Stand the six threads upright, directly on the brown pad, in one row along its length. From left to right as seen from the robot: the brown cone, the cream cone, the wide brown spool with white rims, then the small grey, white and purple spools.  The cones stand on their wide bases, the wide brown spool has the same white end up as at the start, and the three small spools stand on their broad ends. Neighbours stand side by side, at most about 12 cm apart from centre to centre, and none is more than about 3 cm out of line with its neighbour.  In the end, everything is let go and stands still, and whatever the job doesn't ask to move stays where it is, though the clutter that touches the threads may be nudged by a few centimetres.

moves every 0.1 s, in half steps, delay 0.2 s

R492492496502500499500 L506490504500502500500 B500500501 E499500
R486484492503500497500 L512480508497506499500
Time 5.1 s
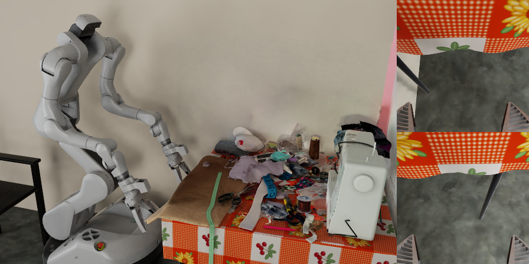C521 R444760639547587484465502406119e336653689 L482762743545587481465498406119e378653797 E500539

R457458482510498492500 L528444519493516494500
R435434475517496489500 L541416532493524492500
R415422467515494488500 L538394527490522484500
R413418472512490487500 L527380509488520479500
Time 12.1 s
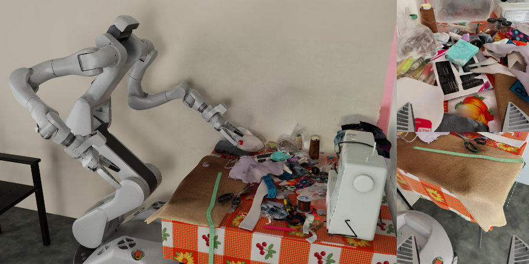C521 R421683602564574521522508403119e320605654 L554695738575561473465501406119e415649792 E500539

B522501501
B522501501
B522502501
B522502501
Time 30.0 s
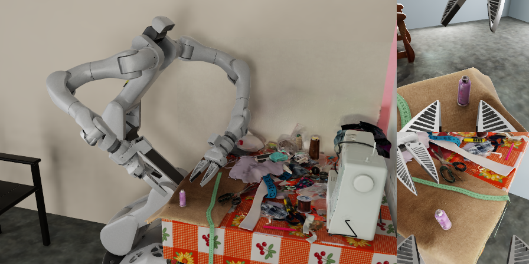C521 R464683588564574522524508403119e362605638 L499697622445557439426501567048e550589738 E500539

L619486575522504472500
L620484577523504474500
L621482576523504474500
L624484578521504474500
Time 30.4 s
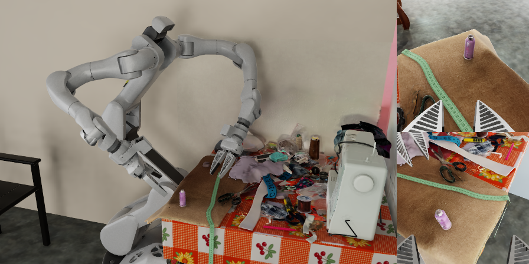C521 R464683588564574522524508403119e362605638 L519695636453574451429503571042e552573741 E500539

L624484578519504475500
L627484579519502475495
L627484579519500475495
L625486579520500477500
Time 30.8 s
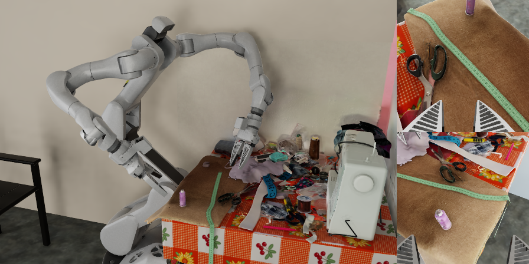C521 R464683588564574522524508403119e362605638 L546693655467588466433504574039e551559744 E500539

L624488578520500477500
L624490578521500474500
L620490579522500476500
L620492579522500476500
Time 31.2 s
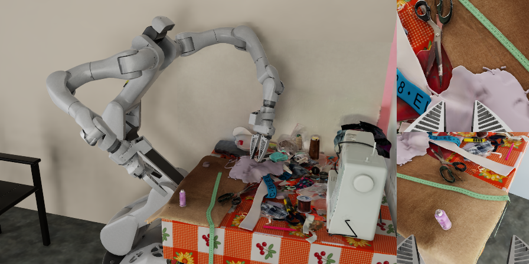C521 R464683588564574522524508403119e362605638 L567691669480596478434504575036e550553745 E500539

L620496579521500474500
L615500576523500474500
L616504578523500474500
L613510575525498473500
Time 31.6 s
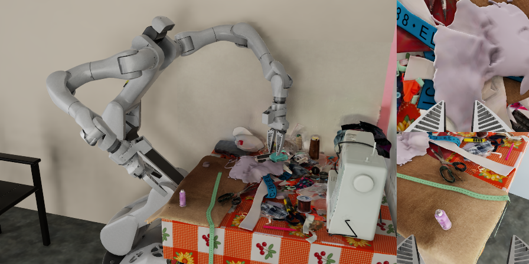C521 R464683588564574522524508403119e362605638 L592691686498600494435503576036e549550741 E500539

L609518576529498472500
L596530568531498471500
L585538561531498471500
L552532538520498479500
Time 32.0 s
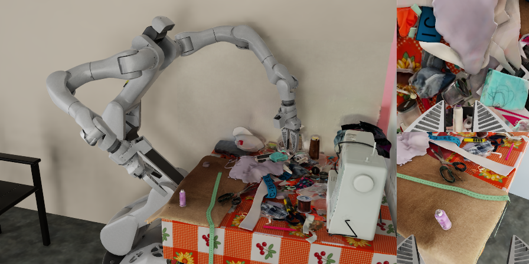C521 R464683588564574522524508403119e362605638 L615693703518597514435501576036e549554734 E500539

L525522517511498488500
L511510509504500494500
L506504504
hold
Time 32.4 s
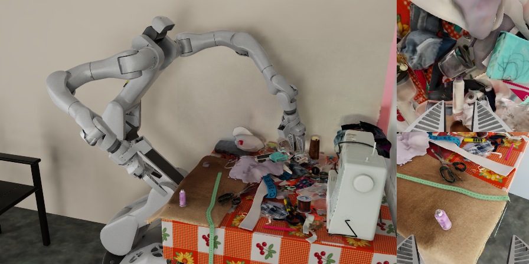C521 R464683588564574522524508403119e362605638 L625699710530592526434500576036e548561726 E500539

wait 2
L503508503
L505514503
L510536505502504499500
L513554508502506499500
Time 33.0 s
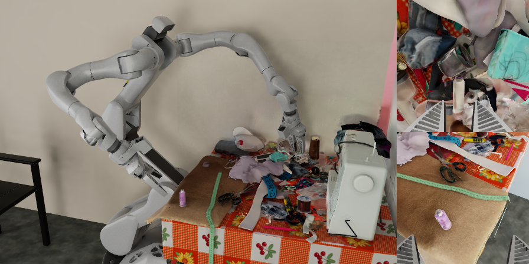C521 R464683588564574522524508403119e362605638 L626700710530592526434500575036e548564725 E500539

L506558506
L501554504
L499542503
L496534501
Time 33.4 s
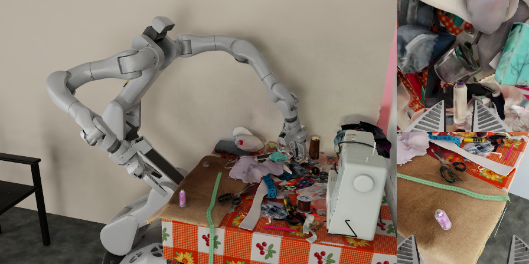C521 R464683588564574522524508403119e362605638 L628709711531591526436500577036e548571724 E500539

L497520499
L497512499
L498506501500502500495
L498504501500502500495
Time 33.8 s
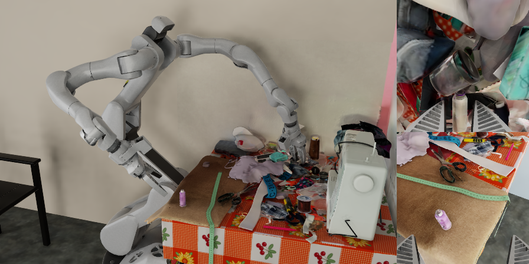C521 R464683588564573522524508403119e362605638 L628713712532591526436500577036e547576722 E500539

L496504501501500502492
L494504502501500502492
L496504501501500502492
L498502501500500500492
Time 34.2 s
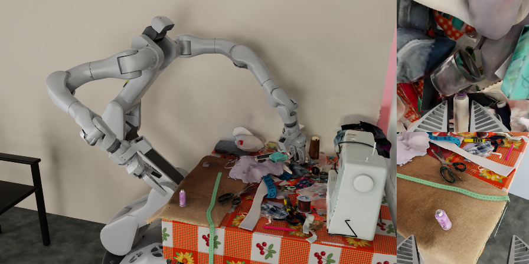C521 R464683588564573522524508403119e362605638 L629714712532591526437500577025e547576722 E500539

L500500500500500500492
L499500498500500500492
L502500499500500500495
L500500500500500500495
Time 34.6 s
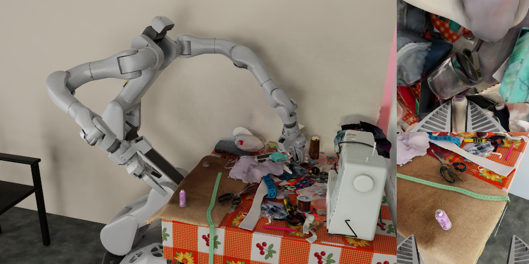C521 R464683588564573522524508403119e362605638 L628714712532591526437500578018e547576722 E500539

L500496500500500500506
L500492500
L499474498
L497460497
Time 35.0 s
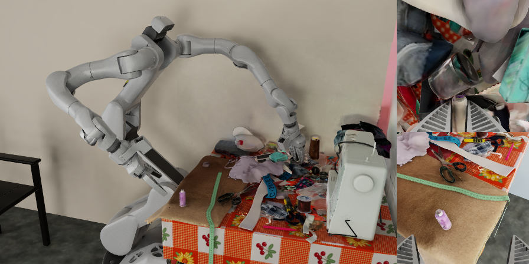C521 R464683588564573522524508403119e362605638 L628714711532591526437500578018e547575722 E500539

L499442496
L499430496
L501444497
L504462499
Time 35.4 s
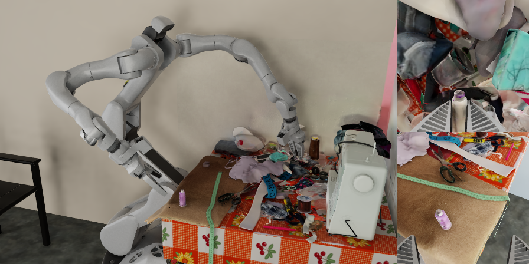C521 R464683588564573522524508403119e362605638 L626704710531591526437499578018e547568724 E500539

L503482501
L503494501
hold
hold
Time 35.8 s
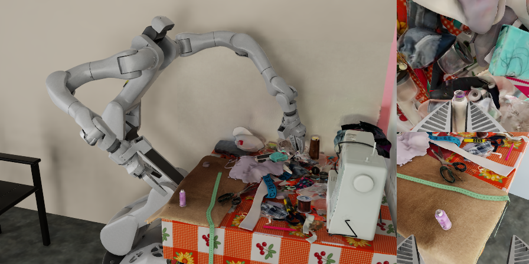C521 R464683588564573522524508403119e362605638 L627699710532591526437500578018e547562725 E500539

hold
L494494494497500503500
L484488484494500506500
L459468452482500516500
L436452426473502526500
L425446417468502529500
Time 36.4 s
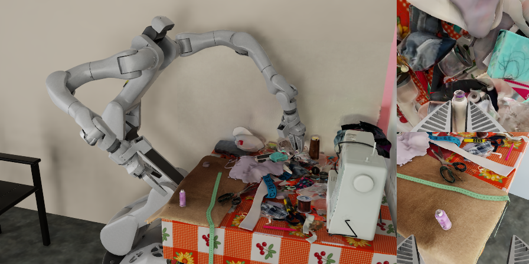C521 R464683588564573522524508403119e362605638 L622697706526594521437500578018e547558728 E500539

L416448416468502529500
L408456416468502529500
L402462418468502531500
L396470420470502531500
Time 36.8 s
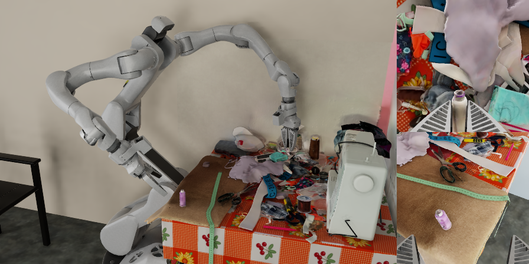C521 R464683588564573522524508403119e362605638 L606688690507600501437504578018e548551736 E500539

L392476421471502528500
L384484422472500530500
L382490423472500530500
L382498427473502528500
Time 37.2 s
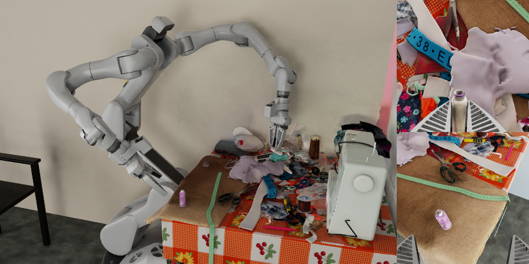C521 R464683588564573522524508403119e362605638 L581682671483596477436507577018e549550744 E500539

L378502428475502527500
L372506430476500529500
L370510431476500529500
L370516435477500526500
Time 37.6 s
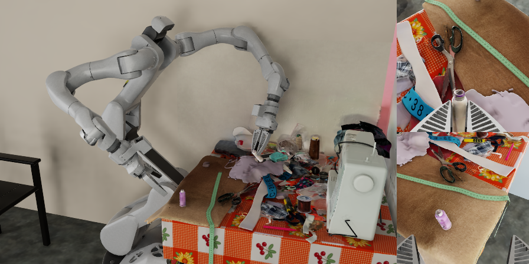C521 R464683588564573522524508403119e362605638 L559681657467586462435509576018e551555747 E500539

L370518435479500526500
L368522438480500528500
L366524438480500528500
L365528441481500527500
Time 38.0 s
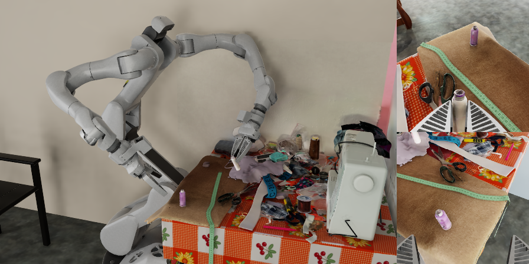C521 R464683588564573522524508403119e362605638 L534684643453572449433509574018e552566748 E500539

L366530443481500527500
L368532444481498527500
L371536447483494526500
L391538456486492528500
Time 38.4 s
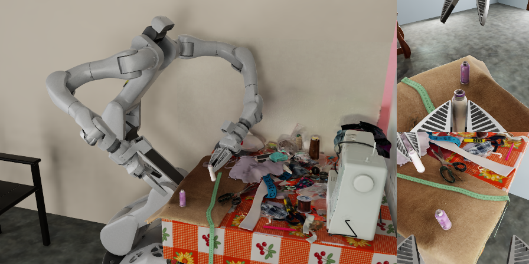C521 R464683588564573522524508403119e362605638 L505690629441552438431506572018e551585742 E500539

L410538462486490528500
L448544475491492518500
L475548489495494510500
L492536494
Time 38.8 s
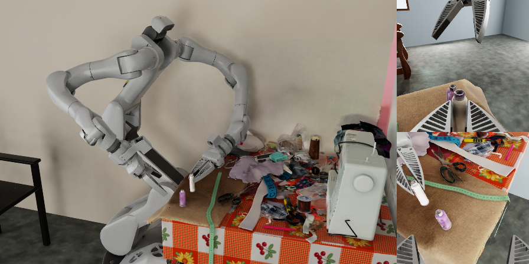C521 R464683588564573522524508403119e362605638 L488698621438536431426500567018e546603738 E500539

L494530500
L497516499
L497508499
hold
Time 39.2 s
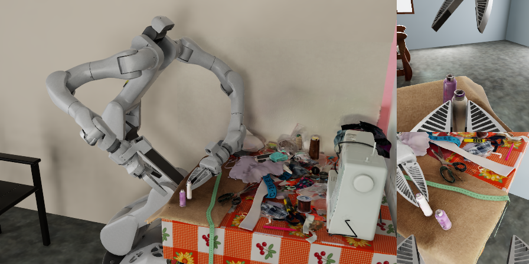C521 R464683588564573522524508403119e362605638 L488703621438534429424499566018e542610736 E500539

hold
hold
hold
L500500500500502500529
L500500500500502500529
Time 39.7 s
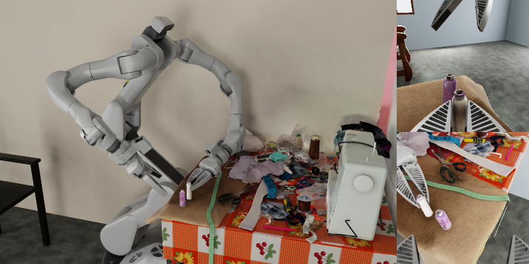C521 R464683588564573522524508403119e362605638 L487704620438534429425500566018e542611736 E500539

L499500498500500500516
L500498500
hold
hold
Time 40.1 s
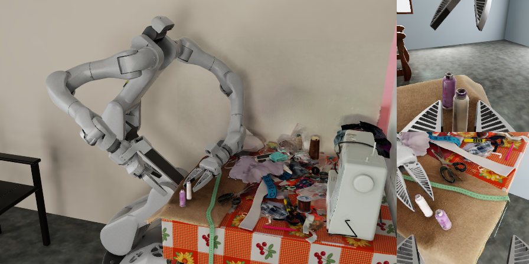C521 R464683588564573522524508403119e362605638 L487704621438534430425500566045e542611736 E500539

hold
L506496504
L509492508
L523470524
Re491472490 L534450539
Re489468487 L548448537500504487500
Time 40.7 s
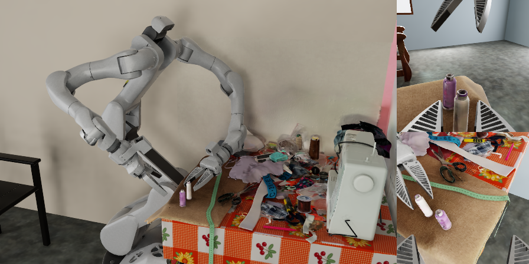C521 R464683588564573522524508403119e362604638 L488702622437534430425500566045e543609738 E500539

R496502506 L554452531500506475500
R509502503501500497500 L564468523499512458500
R520504504503500495500 L570486521498518448500
R563508507505502488495 L580490520499518446500
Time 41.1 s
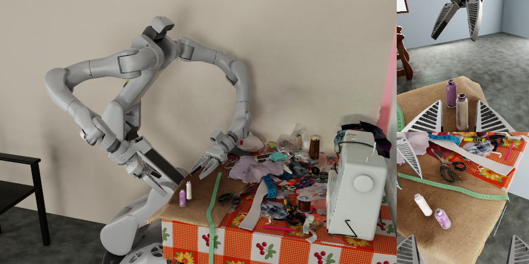C521 R464683588564574522524509403119e362603636 L497693630440544433430512571045e549593745 E500539

R602512511508502485495e525536460 L586490525503518444500
R628510511506502485492e533544447 L595488532505520446496
R634508511501500491492 L602486534506522448500
R637504514499500492492 L608488541507522449500
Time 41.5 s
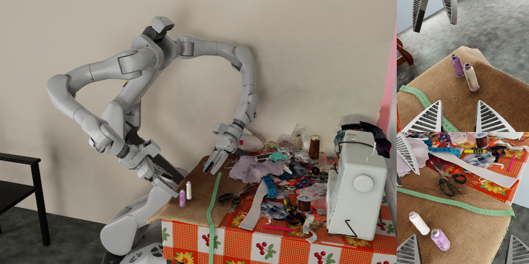C521 R481686591570567525524511403111e366610631 L513692636452566442451534580044e552575746 E500539

R638504516499500492495 L612488546507522451500
R637504514500500494494 L615488551510520453500
R637502512498500494500 L618488552510520455500
R636502511496500495495 L619486556511522456500
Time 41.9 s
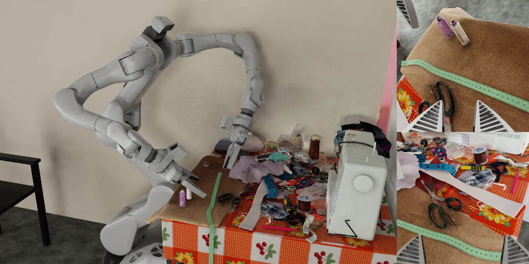C521 R508688595573564525524510403100e377621621 L535691646470583453478542588041e551560746 E500539

R634502511496502495500 L620488558512522460500
R633502507496502493495e594552459 L620488560513522462495
R632502505494502494500e600550465 L621490562514524464495
R632502499492502496500 L622492564514524466500
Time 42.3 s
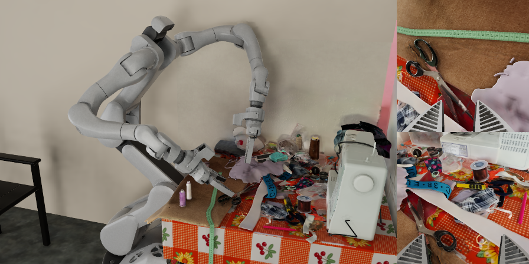C521 R531690599575562524524509403094e391630612 L556689657487592463502538593040e549550747 E500539

R632502497492502496500 L620496566515524468500
R630504493490502495500 L618498567514526472500
R628504492488504495500 L617498567514526472500
R627506490488504495500 L613502570515526474500
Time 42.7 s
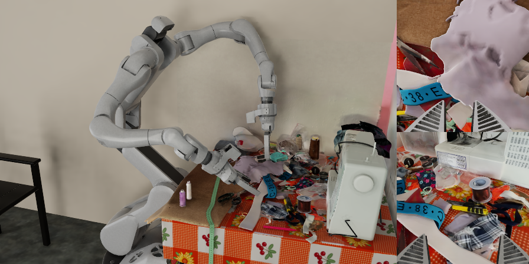C521 R557692603576561523525505403092e412639607 L581689671504596474527524593036e548546746 E500539

R630510491488504495500 L611504569513526477500
R623518490484504497500 L609508570512528479500
R616522489482504495500 L603512570513530481500
R577516485486504496500 L597518572513530483500
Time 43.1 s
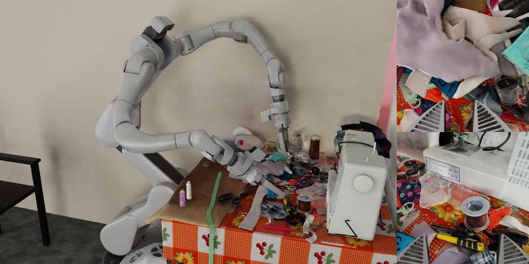C521 R582696605577561518525497403092e434644607 L605689685518597481548508587036e548547743 E500539

R544508486491504497500 L594520570513530483500
R515512487494502500500 L590526570512532486500
R499510492 L589528568508534487500
R495510491 L582532564507534489500
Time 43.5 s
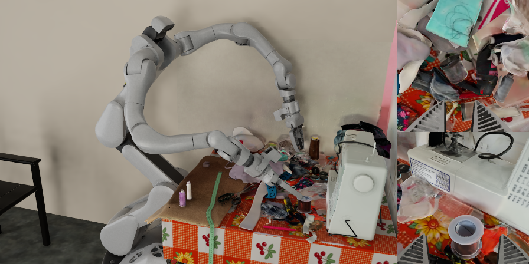C521 R597698605578561512524488404092e447645609 L625693700526595485567493574036e549552741 E500539

R491514492 L574536560508534491500
R491512492 L550528538504524494500
R491514492 L528520520501514497500
R492514494 L511510509501506497500e503518510
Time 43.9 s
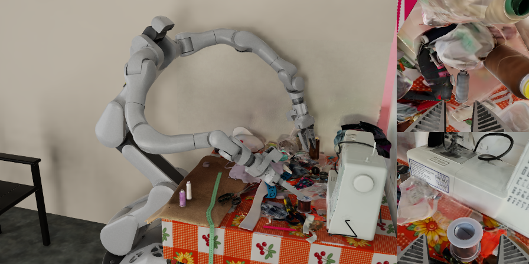C521 R597698604579561512524488404092e448645609 L642699714530594484583483553036e551563739 E500539

R495508497 L503506503e504504511
R497504499 L497506505
L498504507
hold
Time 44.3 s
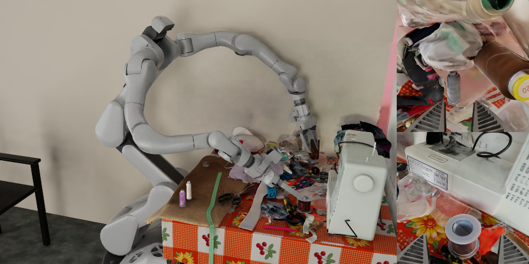C521 R597699603578561511523487404092e447645609 L644700714530594483584482551036e551566739 E500539

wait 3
L502508499
L503516497
L506538492
L509558489502504499500
